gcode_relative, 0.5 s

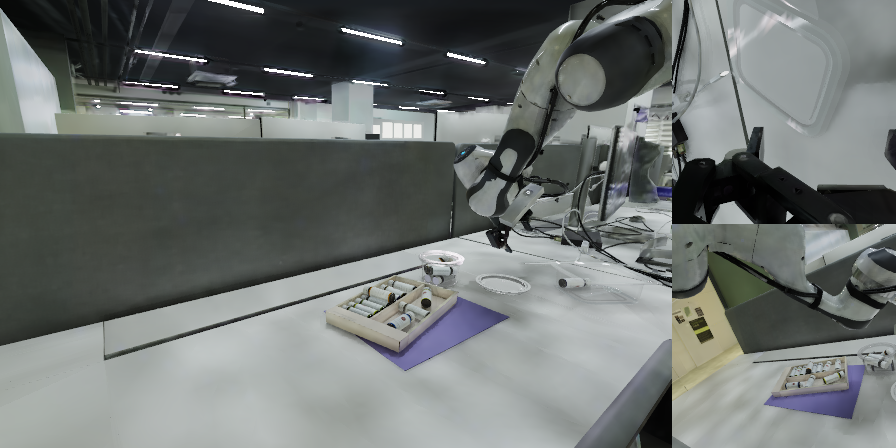R 612 -480 101, -20 -63 -75, 21 72 -66, 83. Camera 149 525 361, 80 -57 -21, -58 -81 -1

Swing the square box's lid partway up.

G91 G1 X-0.7 Y-0.6 Z-0.2 A0.0 B0.0 C-0.1 S82.5
